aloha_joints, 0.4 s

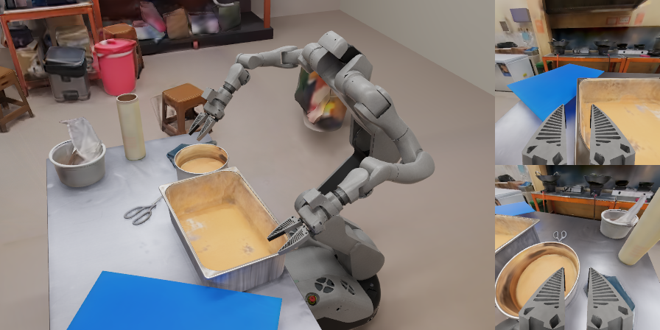R joints -86 -65 36 -134 82 -52 -12, 502 -294 177, 72 26 -65, 33 -94 0, 54. L joints 91 19 -50 -143 -44 51 -8, 447 483 196, 90 9 -43, 9 -100 0, 59. Camera 918 1476 1248, -29 -77 -56, -94 35 0
[1.589, 0.335, -0.879, -2.501, -0.762, 0.895, -0.134, 0.49, -1.493, -1.131, 0.633, -2.338, 1.428, -0.911, -0.206, 0.45]

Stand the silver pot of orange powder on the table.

done
